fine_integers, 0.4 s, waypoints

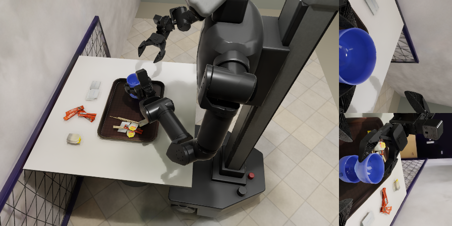R 383 -253 175, 33 88 -34, 94 -35 1, 92. L 428 -152 120, 57 -75 -34, -80 -60 1, 84. Camera 93 697 1053, 10 -58 -81, -99 -16 0
38338,-25279,17503,-17641,-12237,-12429,9169,42755,-15212,12005,19897,-9807,13894,8429

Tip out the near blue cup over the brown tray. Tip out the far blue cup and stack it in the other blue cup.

38352,-25278,17522,-17648,-12252,-12426,9240,42864,-15217,12035,19910,-9839,13938,6940
